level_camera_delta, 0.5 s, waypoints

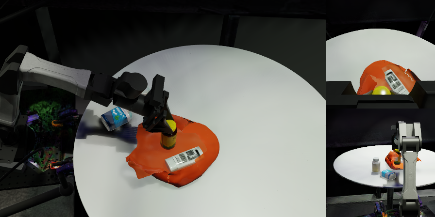R 29 1053 698, 88 46 -9, -10 -1 -100, 36. Camera 1172, 1 81 59, 100 -1 0

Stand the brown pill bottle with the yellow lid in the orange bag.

R512512502501503498464
